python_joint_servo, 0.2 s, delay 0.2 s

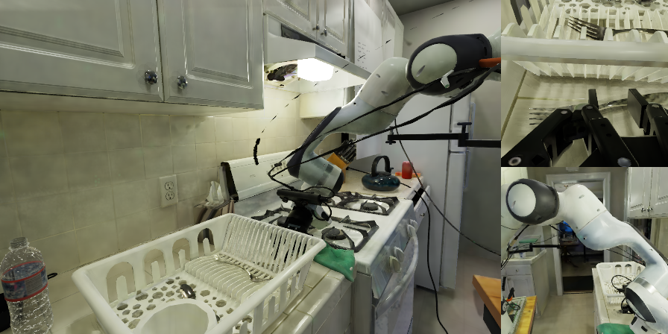R joints -23 47 -2 -97 62 106 36, 612 -62 34, 16 85 -50, 98 -18 0, 36. Camera 397 534 385, 44 -88 -15, -89 -45 -3
arm.servo_j([-0.403, 0.816, -0.039, -1.688, 1.074, 1.842, 0.636])
arm.gripper.move(0.036)

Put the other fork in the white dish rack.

arm.servo_j([-0.391, 0.826, -0.024, -1.692, 1.092, 1.853, 0.638])
